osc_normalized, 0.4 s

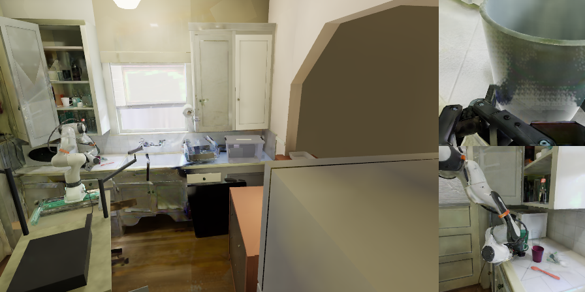R 637 -13 17, 80 45 -40, 49 -87 1, 89. Camera -2258 -447 1061, 88 -37 -31, -39 -92 0

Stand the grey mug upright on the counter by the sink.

[0.000, 0.002, -0.020, 0.000, 0.000, 0.000, -0.08]
